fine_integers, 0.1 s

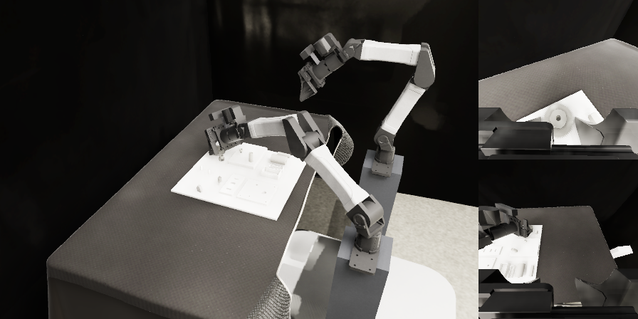R 331 -251 218, 73 0 -68, -1 -100 -1, 74. L 612 -48 18, 75 -37 -54, -44 -90 0, 73. Camera 22 1153 819, 33 -78 -53, -92 -39 0
33096,-25071,21820,-28755,211,-12502,7400,61234,-4752,1802,25159,-5898,13697,7271

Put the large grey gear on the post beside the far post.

33086,-25063,21791,-28759,209,-12487,7400,61315,-4852,2385,25050,-5845,13902,7394
